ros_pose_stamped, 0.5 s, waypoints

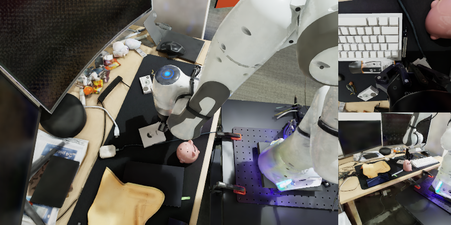R 423 -141 17, 0 0 -100, 31 95 0, 17. Camera 396 226 839, 3 -46 -89, -100 -6 0
pose: {position: {x: 0.4230, y: -0.1407, z: 0.0166}, orientation: {x: -0.158, y: -0.987, z: 0.000, w: 0.000}}
gripper: {position: 0.0175}

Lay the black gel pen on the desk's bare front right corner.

pose: {position: {x: 0.4233, y: -0.1407, z: 0.0165}, orientation: {x: -0.158, y: -0.987, z: 0.000, w: 0.000}}
gripper: {position: 0.0000}
